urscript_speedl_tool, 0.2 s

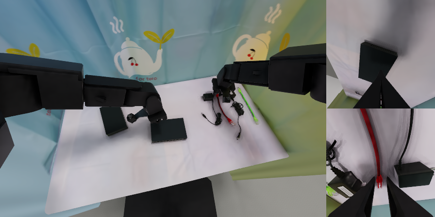R 283 575 425, 0 100 6, -100 -1 7, 26. L -31 522 240, 13 98 -15, -38 19 90, 0. Base. Camera 587, -1 86 51, 100 2 0

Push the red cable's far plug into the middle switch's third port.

speedl(in_tool([0.002, 0.001, 0.003, 0.00, 0.00, 0.00]), a=5) # right
rq_move(191) # right
speedl(in_tool([0.021, 0.072, -0.013, 0.05, -0.04, -0.24]), a=5) # left
rq_move(255) # left
set_base([0.000, 0.000, 0.00])
